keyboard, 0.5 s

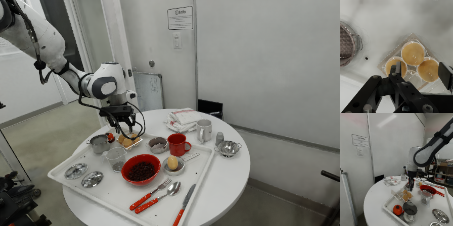R -271 480 773, -3 100 2, -100 -3 1, 53. Camera 598, -4 46 89, 100 9 0

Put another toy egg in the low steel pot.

-
